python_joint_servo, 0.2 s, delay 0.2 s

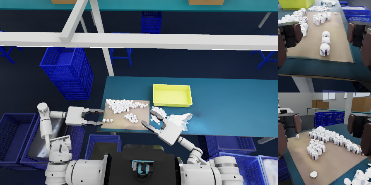R joints 88 -60 39 114 31 1 165, 453 -24 156, 58 81 -1, 81 -58 -4, 101. L joints -112 -60 76 -60 -96 111 94, 471 362 71, 8 -96 -25, -100 -8 -3, 99. Camera -89 2 1332, 55 3 -83, 4 -100 -1
right.servo_j([1.535, -1.055, 0.683, 1.989, 0.544, 0.009, 2.885])
right.gripper.move(0.101)
left.servo_j([-1.959, -1.043, 1.324, -1.052, -1.673, 1.932, 1.645])
left.gripper.move(0.099)

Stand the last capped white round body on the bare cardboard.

right.servo_j([1.541, -1.056, 0.683, 1.990, 0.544, 0.012, 2.885])
left.servo_j([-1.946, -1.025, 1.315, -1.120, -1.675, 1.934, 1.598])
left.gripper.move(0.101)
